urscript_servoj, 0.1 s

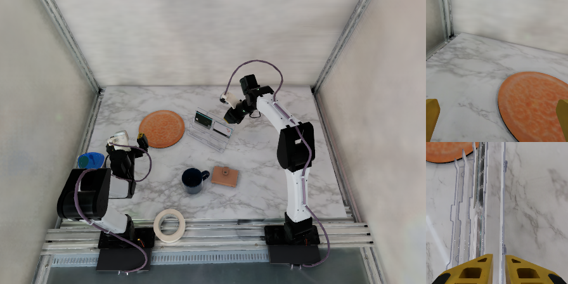R joints 18 127 111 -52 -28 -35, 469 -78 124, 18 54 -82, 85 -51 -14, 9. L joints 1 89 12 67 -9 -9, 370 330 128, 97 15 -17, 18 -97 14, 93. Camera -160 16 970, 51 -3 -86, -2 -100 2
servoj([0.3222, 2.2142, 1.9407, -0.9093, -0.4819, -0.6059]) # right
rq_move(231) # right
servoj([0.0212, 1.5533, 0.2173, 1.1768, -0.1490, -0.1537]) # left
rq_move(0) # left

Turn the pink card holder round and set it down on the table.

servoj([0.3129, 2.1892, 1.9333, -0.9123, -0.4921, -0.6148]) # right
rq_move(232) # right
